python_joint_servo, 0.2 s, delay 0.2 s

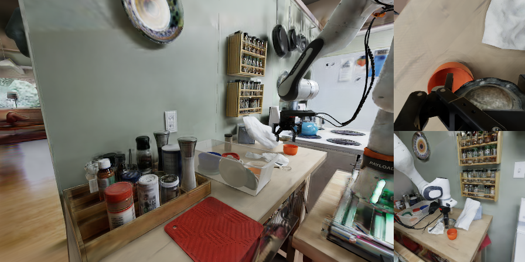R joints -9 -2 -16 -153 -1 149 22, 366 -169 83, -3 3 -100, 74 67 0, 80. Camera 32 756 326, 75 -63 -20, -64 -76 -1
arm.servo_j([-0.153, -0.035, -0.287, -2.675, -0.022, 2.593, 0.385])
arm.gripper.move(0.080)

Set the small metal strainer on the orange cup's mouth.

arm.servo_j([-0.191, -0.048, -0.323, -2.727, -0.064, 2.675, 0.330])
arm.gripper.move(0.040)
